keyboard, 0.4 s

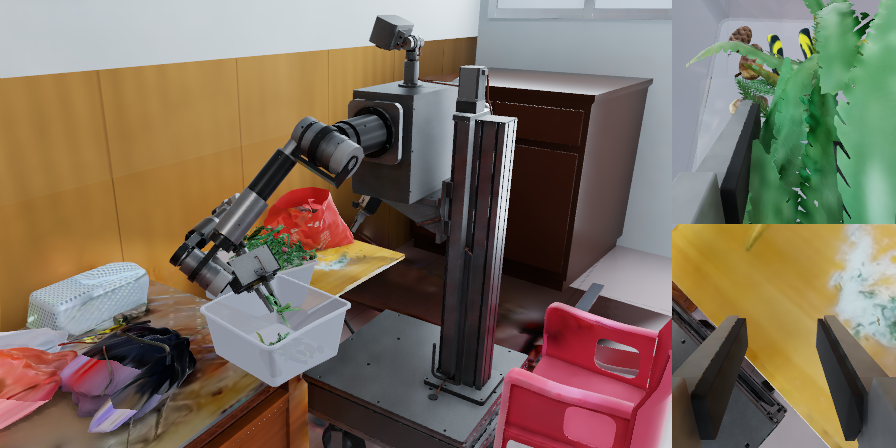R 65 751 2020, -52 83 -22, -11 19 98, 27. L -171 767 1448, 53 76 -39, -62 3 -78, 22. Camera 896, 0 34 94, 100 0 0

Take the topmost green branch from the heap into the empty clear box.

R> x1 L> a10 f39 s45 e3 j2 x22
